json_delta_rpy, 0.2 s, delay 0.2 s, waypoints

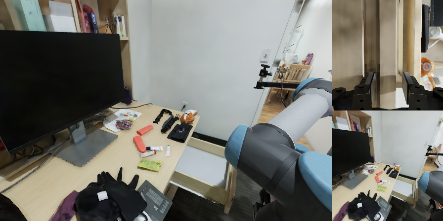R 516 49 -113, -12 99 -1, 0 1 100, 33. Camera -303 222 533, 82 33 -46, 40 -92 6

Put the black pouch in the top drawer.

{"arm": {"position": {"x": -56.6, "y": 67.1, "z": 97.3}, "rotation": {"roll": -40.6, "pitch": -3.9, "yaw": 6.5}, "grip": 0.68}}
